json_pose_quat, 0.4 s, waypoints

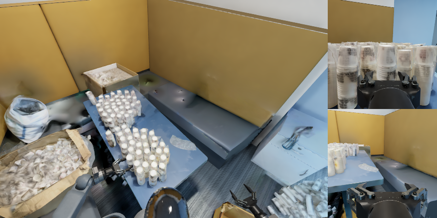R 300 -439 434, 88 40 -26, 42 -91 2, 103. L 402 264 396, 59 -80 -15, -80 -59 1, 71. Camera -59 21 1431, 70 4 -71, 9 -100 4
{"right": {"position": [0.300, -0.439, 0.434], "rotation": [0.125, -0.774, -0.178, -0.595], "gripper": 0.103}, "left": {"position": [0.402, 0.264, 0.396], "rotation": [0.297, 0.677, -0.339, 0.583], "gripper": 0.071}}

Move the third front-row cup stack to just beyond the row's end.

{"left": {"position": [0.402, 0.262, 0.397], "rotation": [0.298, 0.675, -0.340, 0.583], "gripper": 0.032}}
